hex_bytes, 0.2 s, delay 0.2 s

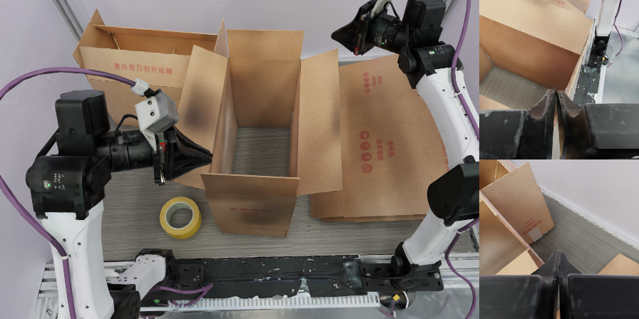R 203 579 639, -70 20 69, 72 16 68, 0. L -85 509 282, 93 24 26, 29 -10 -95, 0. Camera 963, -4 88 47, 100 5 0

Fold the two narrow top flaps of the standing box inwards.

7F37D28B38187F57EBFFF80A8FA8687B37FA83FFFF
